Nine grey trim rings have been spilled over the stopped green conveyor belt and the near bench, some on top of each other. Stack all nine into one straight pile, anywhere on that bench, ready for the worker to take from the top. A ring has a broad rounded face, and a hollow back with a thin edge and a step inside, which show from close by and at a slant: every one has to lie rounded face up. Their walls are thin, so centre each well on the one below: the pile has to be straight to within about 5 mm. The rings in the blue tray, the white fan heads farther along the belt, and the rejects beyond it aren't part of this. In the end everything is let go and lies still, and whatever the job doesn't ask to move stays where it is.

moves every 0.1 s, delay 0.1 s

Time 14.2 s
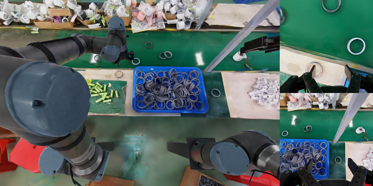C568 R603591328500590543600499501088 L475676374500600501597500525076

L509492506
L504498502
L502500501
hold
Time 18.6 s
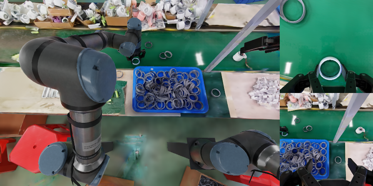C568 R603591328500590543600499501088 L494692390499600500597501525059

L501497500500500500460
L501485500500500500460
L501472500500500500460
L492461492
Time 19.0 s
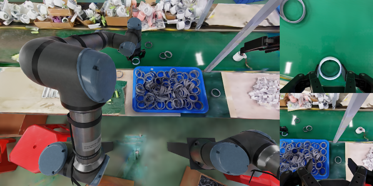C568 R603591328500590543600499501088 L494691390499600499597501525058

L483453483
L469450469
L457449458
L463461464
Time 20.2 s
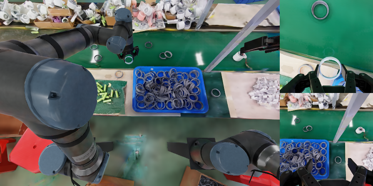C568 R603591328500590543600499501088 L482672379500600500597501525058

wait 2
L494503496
L480509484
L462517467
L447523450
L442526441
L449523446
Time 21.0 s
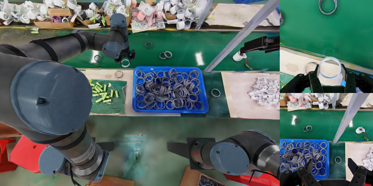C568 R603591328500590543600499501088 L475676373500600500597501525058

L464516460
L478510474
L488505486
L494502493
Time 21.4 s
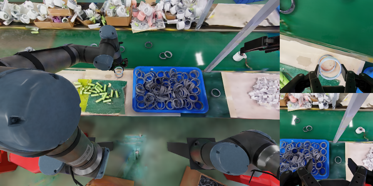C568 R603591328500590543600499501088 L465680362500600500597501525058

L497501497
L499500498
hold
hold
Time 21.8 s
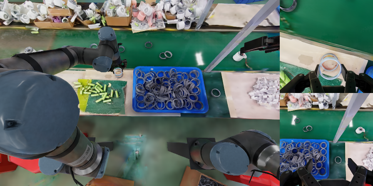C568 R603591328500590543600499501088 L464681361500600500597500525058

hold
R501510505499502501500
R504537518495509502500
R512578532489519505500
R524625541483530507500
R522612534485526507500
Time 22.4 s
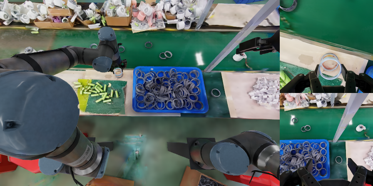C568 R604598332502592540600500495088 L463681361500600500597501525058

R535644526481534508500
R528610514486526506500
R539638501482533508500
R531606496487525506500
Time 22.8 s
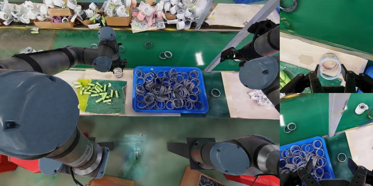C568 R611629339504596526595504470088 L464680361500600500597501525058

R540630480484532507500
R531599480488524505500
R535613466485529506500
R533610457485529506500
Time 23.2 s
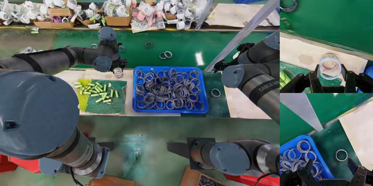C568 R619657337503599513585504448088 L464680361500600500597501525058

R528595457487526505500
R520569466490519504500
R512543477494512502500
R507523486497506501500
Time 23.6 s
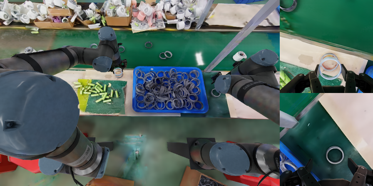C568 R626678328501600503574501432088 L464681361500600500597501525058

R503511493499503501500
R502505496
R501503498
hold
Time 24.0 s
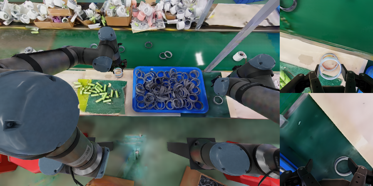C568 R627684325500600500570500429088 L464681361500600500597501525058

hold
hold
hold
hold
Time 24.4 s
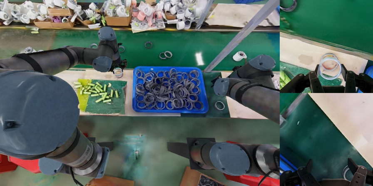C568 R627684325500600500570500428088 L464681361500600500597501525058

R502497486
R505496455
R507498424
R507500416
R506502432
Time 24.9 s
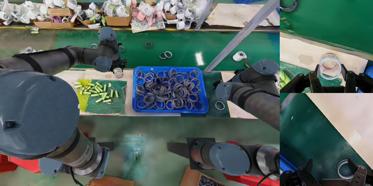C568 R628683316500600500570501428088 L464681361500600500597501525058

R503502454
R502502474
R501501487
R501500494
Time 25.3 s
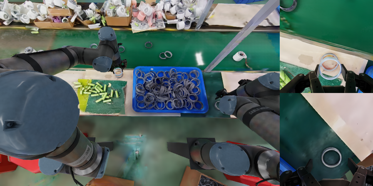C568 R629684303500600500570501428088 L464681361500600500597501525058

R500500497
hold
hold
hold
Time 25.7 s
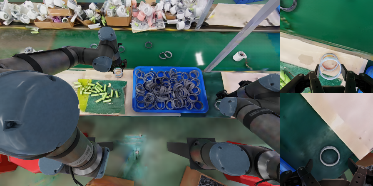C568 R629684302500600500570501428088 L464681361500600500597501525058

hold
hold
R501505501500500500488 L500505501
R501510502500500500488 L500510501
R501515502500500500488 L500515501
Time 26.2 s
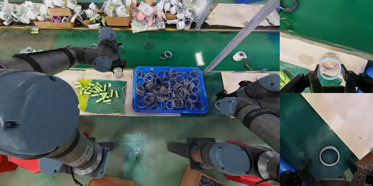C568 R629684302500600500570500429087 L464681361500600500597501525058

R502519501 L500518501
R501516500 L499516501
R501513500 L499513500
R501509500 L499509500
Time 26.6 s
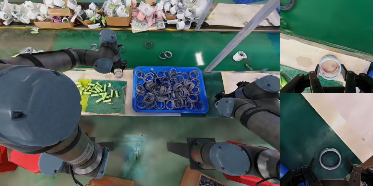C568 R629688302500600500570500429075 L464684361500600500597501525058

R501505500 L500506500
R501503500 L500504500
R501502500 L500502500
R501501500500500500460 L500501500500500500518
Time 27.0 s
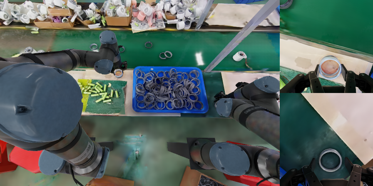C568 R630689302500600500570500429075 L464686361500600500597501525058

R500501500500500500460 L500501500500500500518
R500500500500500500460 L500500500500500500518
L500500500500500500518
R500499500500500500460 L500500500500500500512
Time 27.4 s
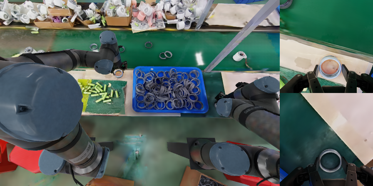C568 R630690302500600500570500429059 L464686362500600500597501525063

R500497499500500500460 L500499500
R500485499500500500460 L500487500500500500512
R500472499500500500460 L500474500500500500512
R491462503 L494463507500500500512
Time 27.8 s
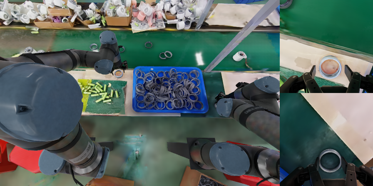C568 R630689302500600500570500429057 L464686361499600500597501525076

R481455507 L488455516500500499512
R466453512 L477452527
R454451516 L469450537
R445451519 L463450544
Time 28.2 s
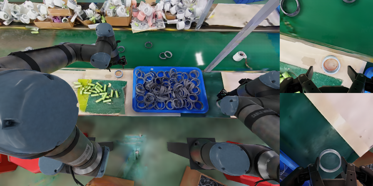C568 R626679304500600500570500429057 L461676364500600499597500525087

R440451520 L459449548
R437451521 L457449551
R436451521 L457450551
R435450521 L456451552
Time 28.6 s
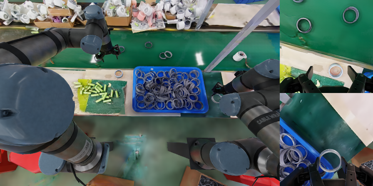C568 R612668309500600500570500429057 L452665376500600499597500525088

R435450521 L456451552
R450462516 L466463539
R466473511 L477474527
R480484506 L487485515
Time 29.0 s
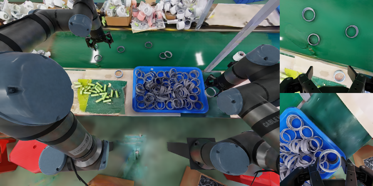C568 R598657314500600500570500429057 L442654387500600499597500525088

R490491503 L493492508
R495495501 L497496504
R497497500 L498498502
R499498500
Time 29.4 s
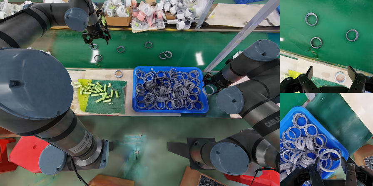C568 R595654315500600500570500429057 L440651390500600499597500525088

hold
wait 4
L495506509
L480523533
L458548564
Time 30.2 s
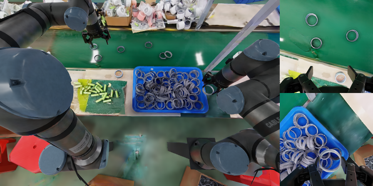C568 R594654315500600500570500429057 L439651391500600499597500525088

L434574591
L441566578
L430582582
L447562558
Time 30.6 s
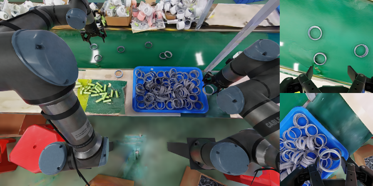C568 R595654315500600500570500429057 L428665408500600499597500525088

L443569557
L450560546
L463546533
L475530521
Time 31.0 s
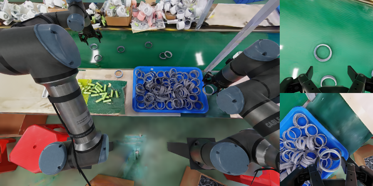C568 R595654315500600500570500429057 L415681422500600499597500525088

L486517512
L493508506
L496504503
L498502502
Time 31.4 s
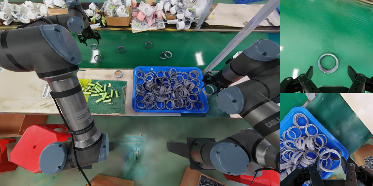C568 R595654315500600500570500429057 L410686426501600499597500525088

hold
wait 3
R496499504500499500490
R485495516500495500490
R466490534500489500490
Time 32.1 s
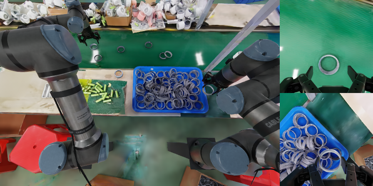C568 R594654315500600500570500429057 L410687426500600499597500525088

R442485556500482500490
R415483576500475500490
R386486591500468500490
R404491574500474500490
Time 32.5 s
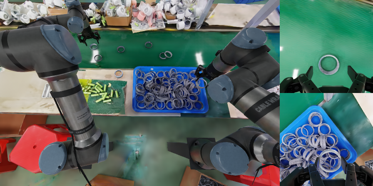C568 R583651326500600500579500438057 L410687426500600499597500525088

R382498577500470500490
R410502554500478500490
R383510560500473500490
R409510544500479500490
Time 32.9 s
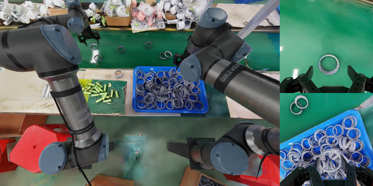C568 R557649345500600499591500458057 L410687426500600499597500525088

R379519548500473500490
R405517535501479500490
R375528536501474500490
R403524526501480500490
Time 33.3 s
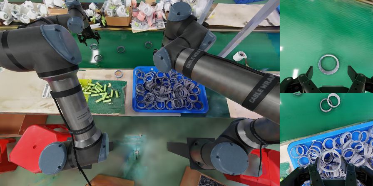C568 R535652355500600499597500475057 L410687426500600499597500525088

R377536524500475500490
R405529516500481500490
R384541511500477500490
R373549504500475501490
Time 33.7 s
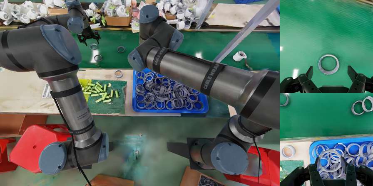C568 R506660362500600500600500495057 L410687426500600499597500525088

R397542501500479501490
R395546496500479501490
R408543492500481500490
R425536491500485500490
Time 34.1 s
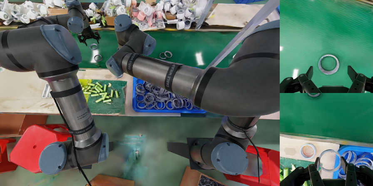C568 R483669363500600500599500512057 L410687426500600499597500525088

R447526493500489500490
R467516495500493500490
R483509498500496500490
R491505499
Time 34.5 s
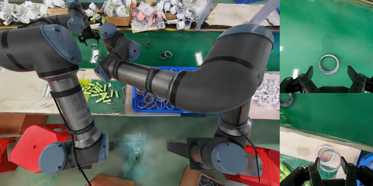C568 R465677361500600500597500524057 L410687426500600499597500525088

R496502500
R498501500
hold
hold
